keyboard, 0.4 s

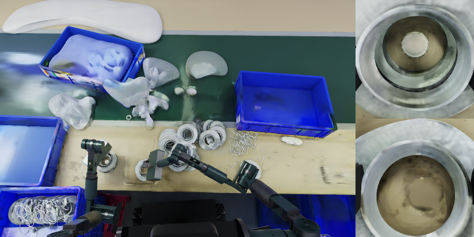R -183 1233 280, -58 81 4, 8 1 100, 68. L -419 1223 329, 0 100 2, 55 -1 83, 70. Camera 1282, 0 90 43, 100 0 0

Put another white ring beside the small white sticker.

R> d1 f5 w1 x4 L> d1 f5 x4
